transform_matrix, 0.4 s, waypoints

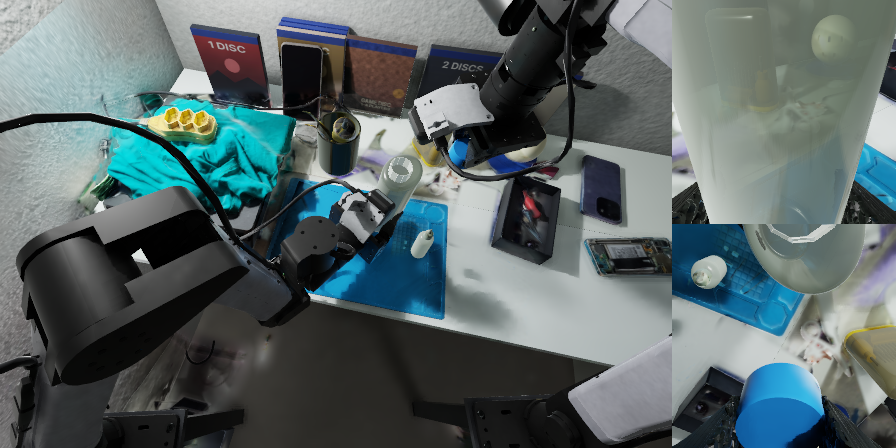R 339 -196 207, 13 4 -99, 97 21 13, 37. L 338 -107 64, 68 -73 -11, -74 -67 -7, 53. Camera 48 -1 549, 47 -3 -88, -4 -100 2
right matrix: -0.215 0.969 0.125 0.339 0.977 0.211 0.040 -0.196 0.013 0.131 -0.991 0.207; gripper: 0.037
left matrix: 0.022 -0.736 0.677 0.338 -0.127 -0.673 -0.728 -0.107 0.992 -0.070 -0.108 0.064; gripper: 0.053

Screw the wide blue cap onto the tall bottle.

right matrix: -0.391 0.906 0.160 0.328 0.920 0.383 0.082 -0.145 0.013 0.180 -0.984 0.232; gripper: 0.026
left matrix: 0.022 -0.736 0.677 0.337 -0.124 -0.674 -0.728 -0.107 0.992 -0.068 -0.106 0.064; gripper: 0.013
